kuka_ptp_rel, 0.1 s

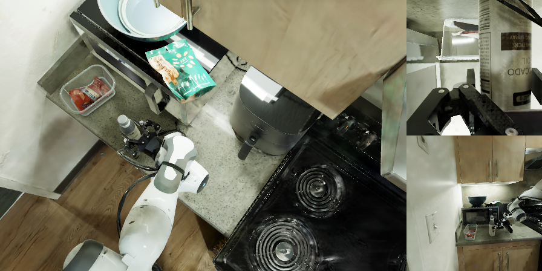R joints -47 49 23 -102 74 120 -143, 671 -93 97, 54 79 -28, -82 57 1, 60. Camera 336 -369 1373, 25 1 -97, 7 -100 0

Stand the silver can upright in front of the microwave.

PTP_REL {A1 -0.03, A2 -0.04, A3 0.06, A4 -0.06, A5 -0.07, A6 0.09, A7 -0.02}
GRIP(87.5)
